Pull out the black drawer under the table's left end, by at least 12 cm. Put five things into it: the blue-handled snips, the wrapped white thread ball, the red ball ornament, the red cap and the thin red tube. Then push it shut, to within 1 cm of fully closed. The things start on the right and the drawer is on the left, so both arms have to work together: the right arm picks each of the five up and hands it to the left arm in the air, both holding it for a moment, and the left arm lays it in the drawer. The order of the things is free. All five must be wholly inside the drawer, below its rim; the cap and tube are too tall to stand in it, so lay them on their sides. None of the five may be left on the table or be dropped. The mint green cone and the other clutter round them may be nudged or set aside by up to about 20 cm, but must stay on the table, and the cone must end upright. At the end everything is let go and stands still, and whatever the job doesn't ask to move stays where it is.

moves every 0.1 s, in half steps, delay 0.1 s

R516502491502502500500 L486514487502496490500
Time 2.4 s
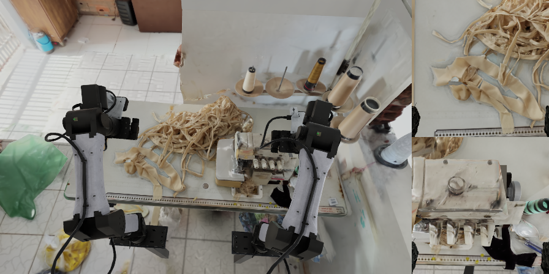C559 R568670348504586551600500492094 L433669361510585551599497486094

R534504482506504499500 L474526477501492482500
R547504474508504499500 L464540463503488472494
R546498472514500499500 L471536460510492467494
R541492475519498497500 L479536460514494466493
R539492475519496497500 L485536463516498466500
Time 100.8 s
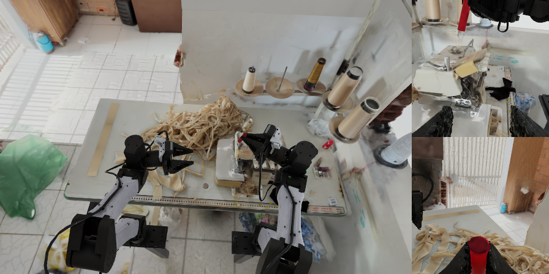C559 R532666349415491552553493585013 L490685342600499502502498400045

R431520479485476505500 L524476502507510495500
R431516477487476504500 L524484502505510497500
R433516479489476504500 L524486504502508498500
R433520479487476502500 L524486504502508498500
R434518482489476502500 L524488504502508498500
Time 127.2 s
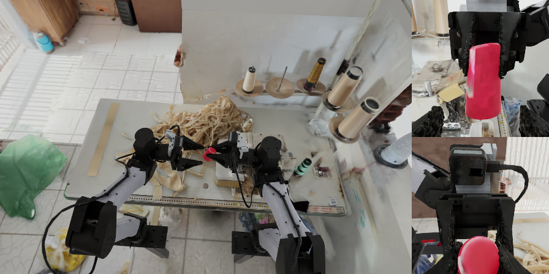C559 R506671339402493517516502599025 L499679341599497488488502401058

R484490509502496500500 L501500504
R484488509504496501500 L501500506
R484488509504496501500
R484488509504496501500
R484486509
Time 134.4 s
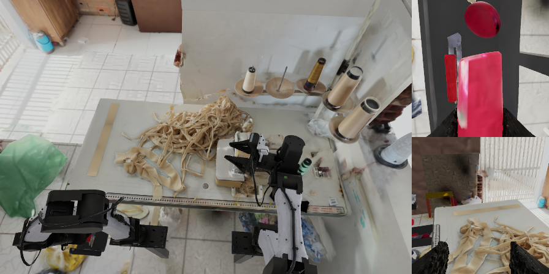C559 R521669338406498534534502594048 L388746292519594527598483489028

L516540499
L516520501503500494490
L524514502504500491490
L532514504504500489490
L534514504505500487490
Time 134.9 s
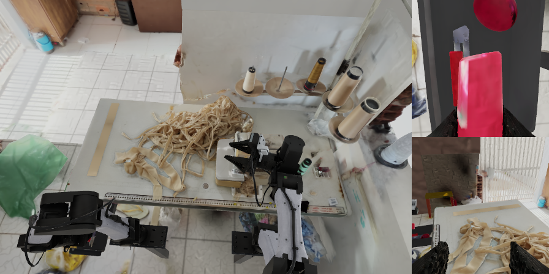C559 R521669338406498534534502594048 L386751291516595526598486488028

L532530504505500487490
L524544502504500491490
L516546503
L506542501
L498530500
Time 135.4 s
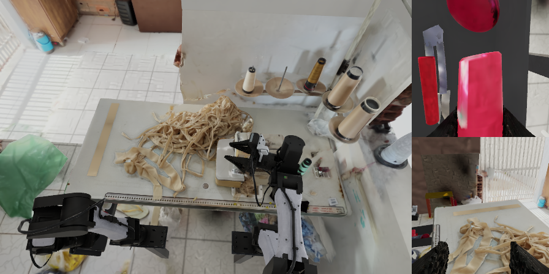C559 R521669338406498534534502594048 L391758291523593527597479488028

L496524499
L498520500
L500518502
L504518501
L504518501
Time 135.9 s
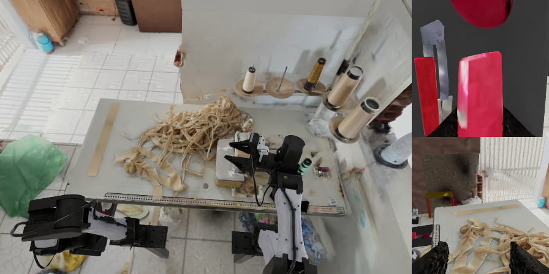C559 R521669338406498534534502594048 L391762291521594527598481488028

L506518501
L506518501
L506516501
L506516501
L506518501
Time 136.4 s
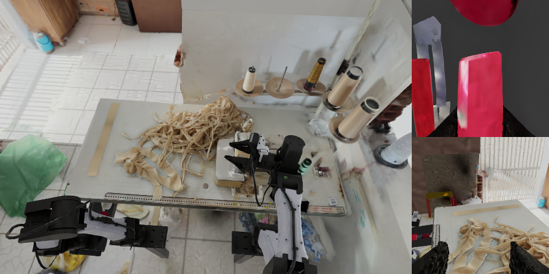C559 R521669338406498534534502594048 L391766291521594528598481488028

L506518501
L506514501
L504508501
L504504501
L506502501
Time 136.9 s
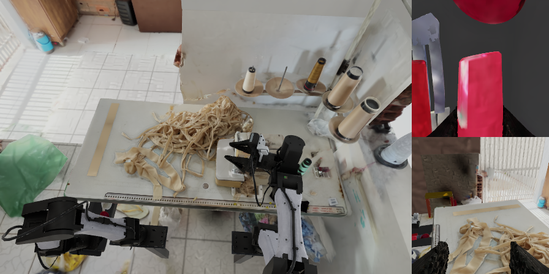C559 R521669338406498534534502594048 L391768291521594528598482488028

L508502501
L508502501
L506500501
hold
hold
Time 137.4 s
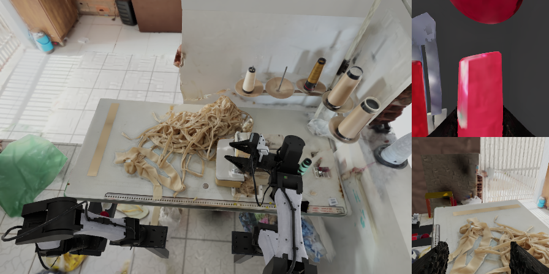C559 R521669338406498534534502594048 L391768291521594528598481488028

hold
L502498500500500498514
L502498500500500498509
L500476500500500498506
L498454498
L495420495500498500500
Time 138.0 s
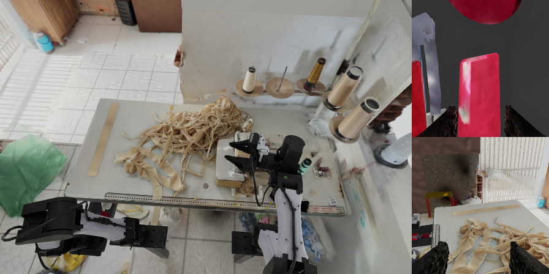C559 R521669338406498534534502594048 L392768291523593528597480488038

L488390490502496502500
L483396472505486507500
L487416459509476506500
L491448448515466507492
L486466445520462512492
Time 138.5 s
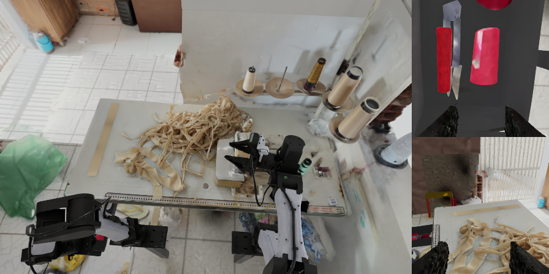C559 R521669338406498534534502594048 L389754284515594530599485499036

L472472440521460520492
L463476436522460524495
L458488441520464526494
L456500449520466524500
L459500468514480521500
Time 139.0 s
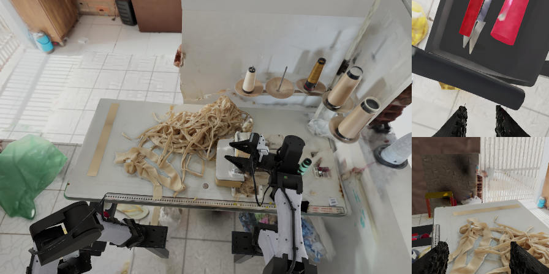C559 R521669338406498534534502594048 L389753270498591542596490527023

L455506478508488522500
L457510482504492521500
L460512485503494519500
L468512488501494514500
L471510493501496514500
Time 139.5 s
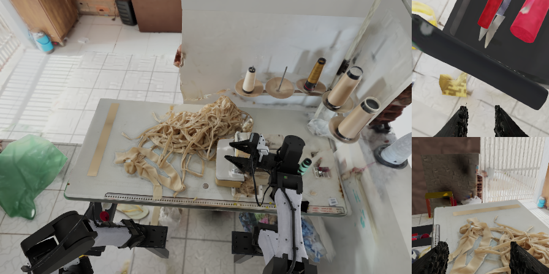C559 R521669338406498534534502594048 L387757267490588546593492535023

L474510495502496513500
L478512498502496511500
L482514501504496509500
L484514501504496509500
L484514501504496509500
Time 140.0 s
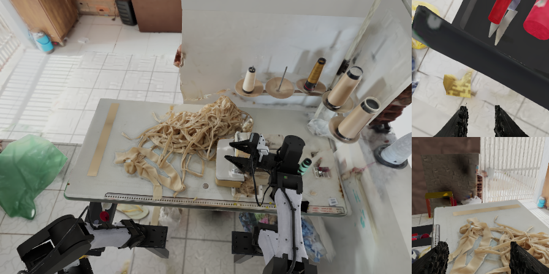C559 R521669338406498534534502594048 L386759266488588546593494536023

L483514503504496509500
L483514503504496509500
L485508503502496509500
L484502501502496509500
L484498501502496509500
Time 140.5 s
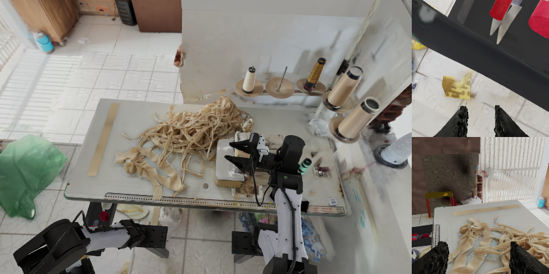C559 R521669338406498534534502594048 L386763266487588546593494536023

L484496501502496509500
L486496501502496509500
L486496501505496507500
L487496502503498507500
L490498500
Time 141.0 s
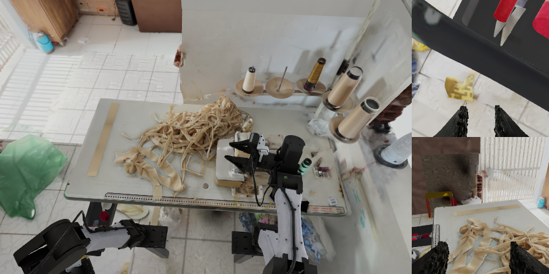C559 R521669338406498534534502594048 L385763266485587547593496537023

L494498499
hold
hold
hold
hold
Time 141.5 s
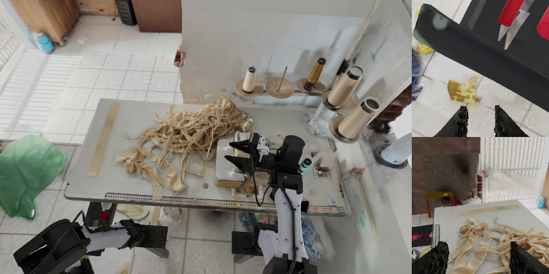C559 R521669338406498534534502594048 L384762267483586547593498537023

L501500518500504498500
L503500539500506500500
L506500564500512498500
L506496580500516500500
L501490584500518502500
L503490586502516502500
L503490586502514502500
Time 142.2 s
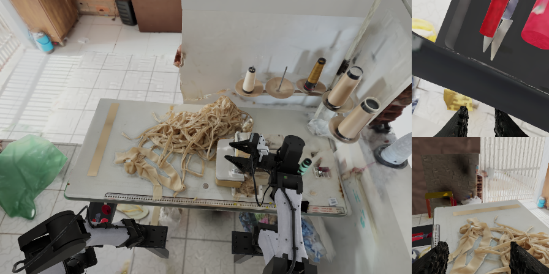C559 R521669338406498534534502594048 L385764279490587549596497526023

L504490588504514501500
L504490588504514501500
L504490590506514501500
L506490591506512501500
L504488588506512501500
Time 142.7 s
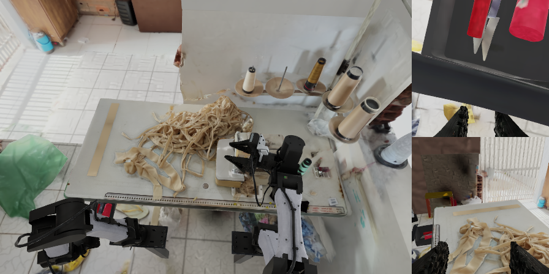C559 R521669338406498534534502594048 L387764296497587549599497511023

L501488563506506501500
L498488555508504503500
L496488552508502503500
L496488544506502503500
L495486536506502503500
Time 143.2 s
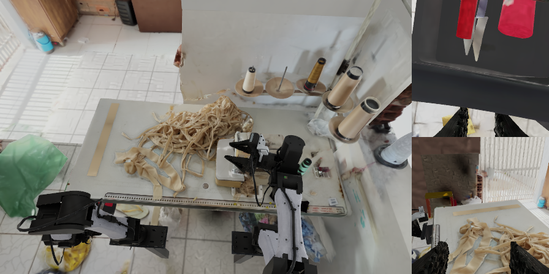C559 R521669338406498534534502594048 L388764307502586550600496503023

L493488527505500505500
L493488527505502505500
L495488528505502505500
L493486527505502505500
L493488527505502505500
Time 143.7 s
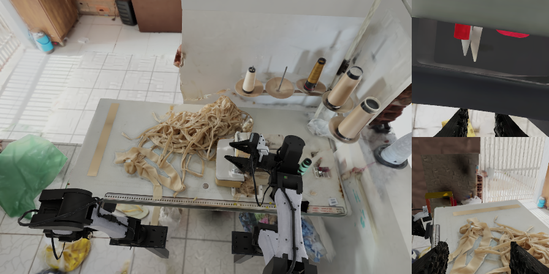C559 R521669338406498534534502594048 L388764311504586550600495501023

L495488530505504505500
L495488530505504505500
L495488530505504505500
L493488527505504505500
L493488527505504505500
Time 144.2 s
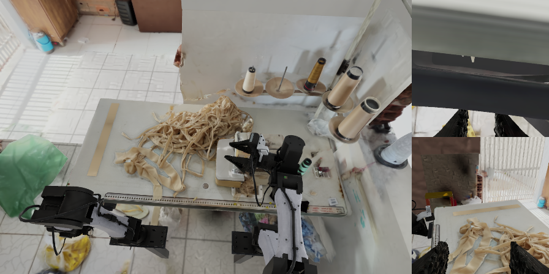C559 R521669338406498534534502594048 L389764315505586550600495499023

L493488529505502505500
L491488525505502505500
L489488518505500505500
L489488514505500505500
L488488512505500507500
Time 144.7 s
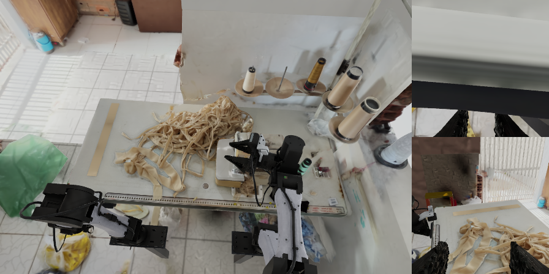C559 R521669338406498534534502594048 L389764317506586550600495497023

L488488512505500507500
L490488512505500507500
L490488512505500507500
L490490510505500507500
L493494507
L497498504
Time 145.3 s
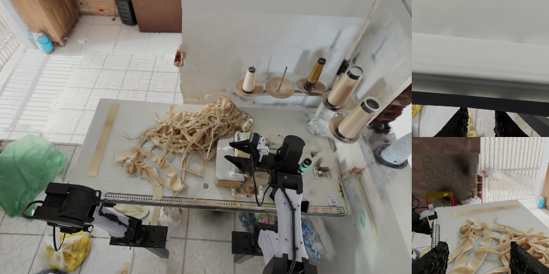C559 R521669338406498534534502594048 L388762318504585552600497497023

hold
hold
L498476479498502500500
L495450460496504499500
L492428444494508499500
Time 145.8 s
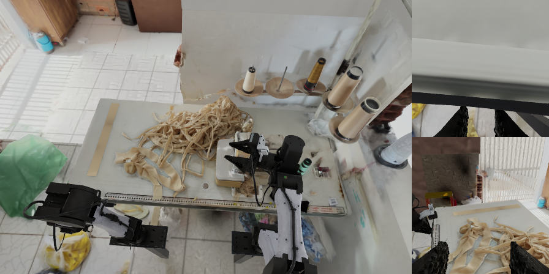C559 R521669338406498534534502594048 L388761318503585553600499497023

L492422431491510496500
L510452447490512490500
L529480467491512484500
L538500483491512482500
L525502484492508486500
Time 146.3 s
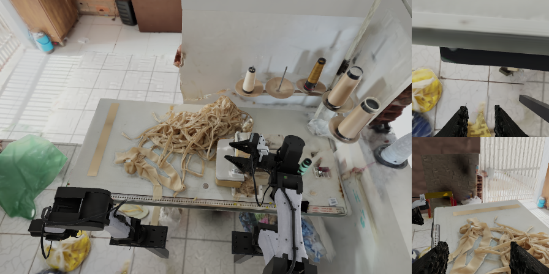C559 R521669338406498534534502594048 L384750311501585552600501496023

L515502484494506491500
L511500484493506493500
L509502485493504495500
L508504487493502495500
L508506489493502495500
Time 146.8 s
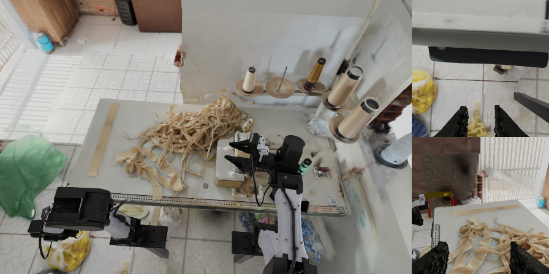C559 R521669338406498534534502594048 L385749310504585552600500493023

L504506491494500497500
L501506494
L501504496
hold
hold
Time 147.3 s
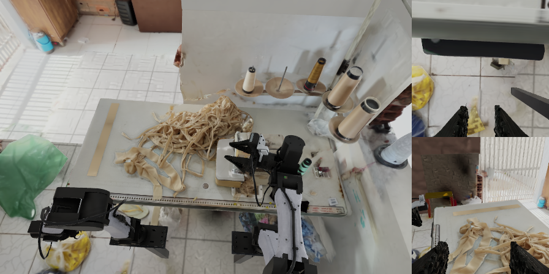C559 R521669338406498534534502594048 L386749309506587549600498493023

hold
hold
hold
hold
hold
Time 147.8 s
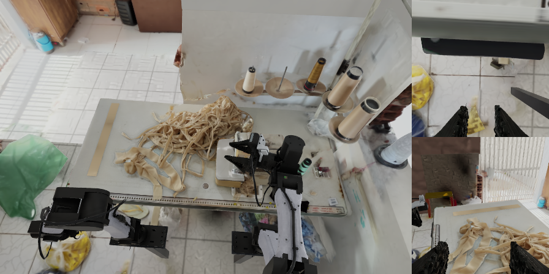C559 R521669338406498534534502594048 L386750309506587549600498493023

hold
hold
hold
hold
hold
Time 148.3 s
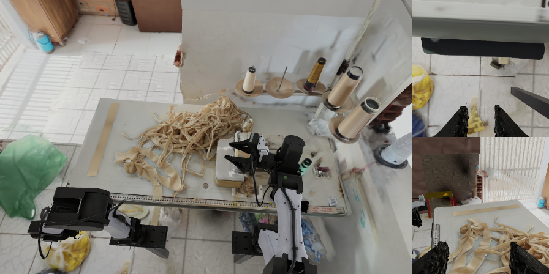C559 R521669338406498534534502594048 L386750309506587549600498493023

hold
hold
hold
hold
hold
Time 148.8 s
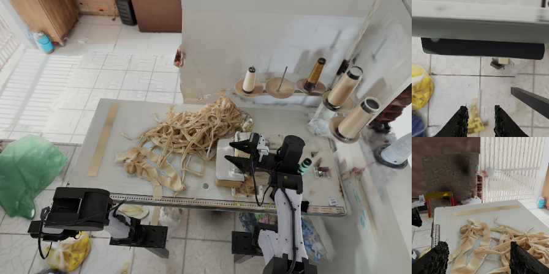C559 R521669338406498534534502594048 L386750309506587549600498493023

done
